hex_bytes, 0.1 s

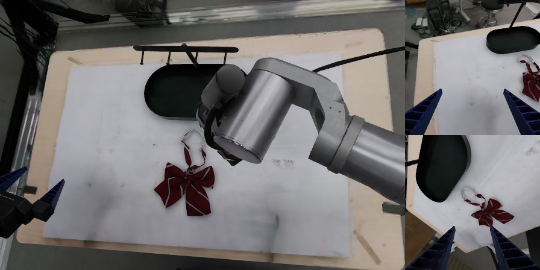R -133 666 190, -35 92 19, 50 35 -79, 59. L -514 657 123, 25 58 77, 95 0 -31, 103. Camera 859, -22 94 28, 97 22 0

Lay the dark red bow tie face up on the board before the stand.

80980A7E98128158006C8800800800800800800000
